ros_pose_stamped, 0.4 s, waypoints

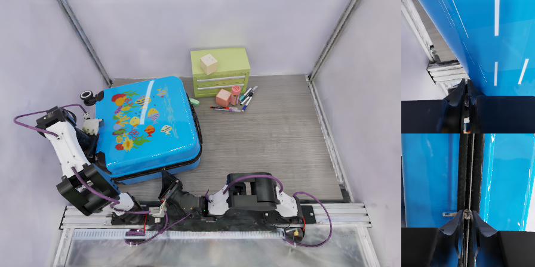R 137 189 116, 60 80 -5, 3 4 100, 12. L 171 449 189, 9 -4 -100, -15 -99 2, 0. Camera -154 9 951, 50 3 -87, 0 -100 -4
right_pose: {position: {x: 0.1370, y: 0.1888, z: 0.1163}, orientation: {x: 0.228, y: 0.688, z: 0.654, w: 0.218}}
right_gripper: {position: 0.0116}
left_pose: {position: {x: 0.1712, y: 0.4489, z: 0.1888}, orientation: {x: 0.996, y: -0.074, z: 0.047, w: 0.016}}
left_gripper: {position: 0.0000}

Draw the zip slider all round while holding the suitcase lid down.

right_pose: {position: {x: 0.2007, y: 0.1378, z: 0.1214}, orientation: {x: 0.249, y: 0.683, z: 0.644, w: 0.240}}
right_gripper: {position: 0.0000}
left_pose: {position: {x: 0.1484, y: 0.4062, z: 0.1852}, orientation: {x: 0.996, y: 0.055, z: 0.021, w: 0.060}}
